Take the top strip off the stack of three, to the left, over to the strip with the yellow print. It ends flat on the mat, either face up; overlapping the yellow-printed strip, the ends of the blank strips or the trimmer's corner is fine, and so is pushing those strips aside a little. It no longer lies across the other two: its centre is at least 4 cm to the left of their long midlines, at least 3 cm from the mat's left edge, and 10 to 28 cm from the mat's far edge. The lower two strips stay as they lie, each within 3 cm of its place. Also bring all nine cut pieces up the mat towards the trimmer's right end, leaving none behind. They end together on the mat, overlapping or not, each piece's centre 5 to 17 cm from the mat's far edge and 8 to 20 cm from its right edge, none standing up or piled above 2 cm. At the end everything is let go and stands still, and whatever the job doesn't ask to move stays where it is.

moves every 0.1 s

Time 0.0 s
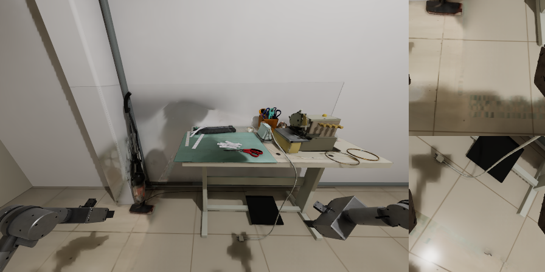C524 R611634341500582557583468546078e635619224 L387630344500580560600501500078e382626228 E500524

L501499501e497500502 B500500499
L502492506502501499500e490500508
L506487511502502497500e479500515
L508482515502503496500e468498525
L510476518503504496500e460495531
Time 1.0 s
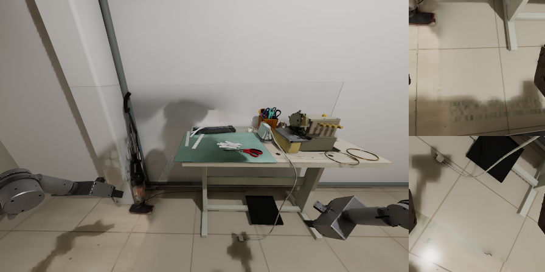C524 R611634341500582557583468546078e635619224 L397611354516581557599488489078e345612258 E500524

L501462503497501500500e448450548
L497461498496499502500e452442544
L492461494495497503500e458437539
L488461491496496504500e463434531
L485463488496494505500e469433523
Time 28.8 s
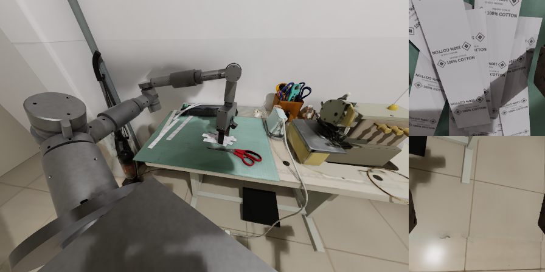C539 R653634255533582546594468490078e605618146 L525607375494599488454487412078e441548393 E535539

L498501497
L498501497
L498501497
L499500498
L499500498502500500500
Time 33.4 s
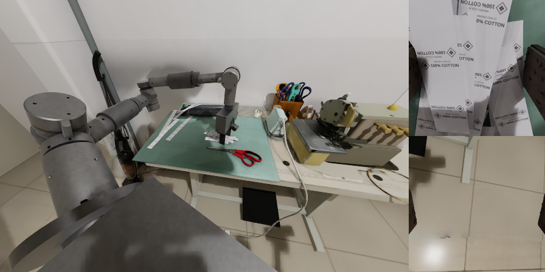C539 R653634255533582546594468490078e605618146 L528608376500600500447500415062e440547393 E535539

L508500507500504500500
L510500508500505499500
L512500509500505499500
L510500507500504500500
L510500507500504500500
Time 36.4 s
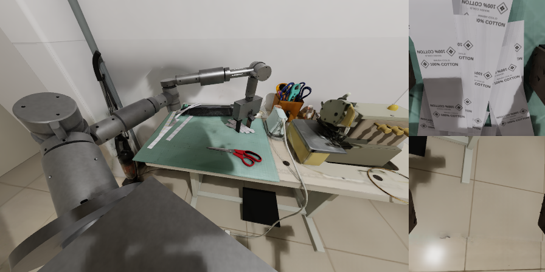C539 R653634255533582546594468490078e605618146 L555608397500600500414500449071e466544385 E535539

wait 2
L500497500
L500494500
L500485500
L500477500
L500464500500500500507
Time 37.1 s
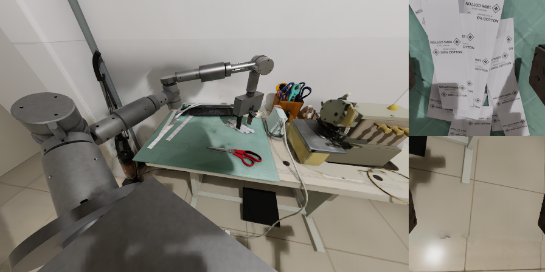C539 R653634255533582546594468490078e605618146 L555601397499600500414499449073e467540385 E535539

L500455500500500500507
L501451500
L501450500
L501470499
L501491499
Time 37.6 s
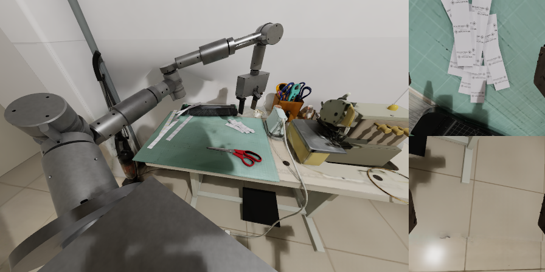C539 R653634255533582546594468490078e605618146 L555580397500600500414500449078e470530383 E535539

hold
hold
hold
hold
hold
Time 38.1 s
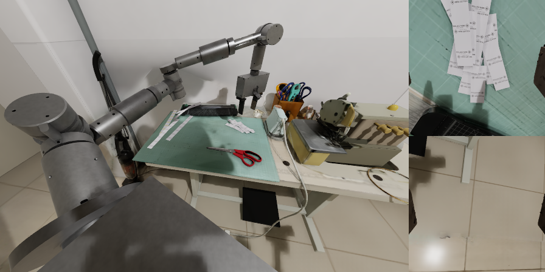C539 R653634255533582546594468490078e605618146 L555580397500600500414500449078e470530383 E535539

hold
hold
hold
hold
hold
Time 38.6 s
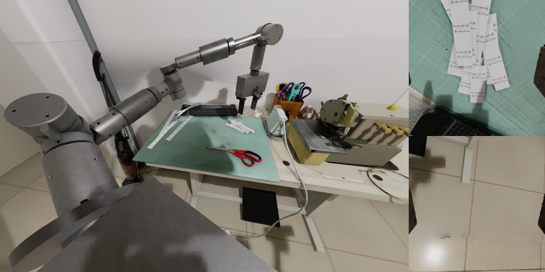C539 R653634255533582546594468490078e605618146 L555580397500600500414500449078e470530383 E535539

hold
hold
hold
hold
hold
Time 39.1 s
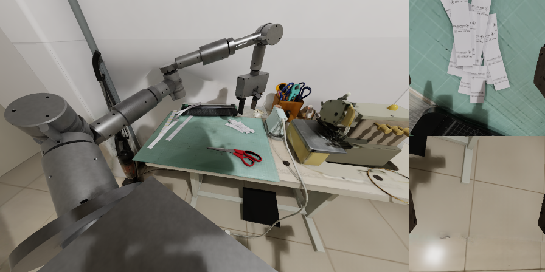C539 R653634255533582546594468490078e605618146 L555580397500600500414500449078e470530383 E535539

done
